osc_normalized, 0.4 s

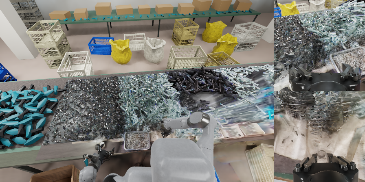R 475 -172 -12, 0 0 -100, 39 -92 0, 23. L 309 328 192, 80 -21 -56, -26 -96 -2, 88. Camera -48 77 1264, 67 3 -74, 4 -100 -1

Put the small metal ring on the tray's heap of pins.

[0.001, -0.003, 0.078, 0.002, 0.002, 0.004, 1.00, 0.000, 0.000, 0.000, 0.000, 0.000, 0.000, -1.00]
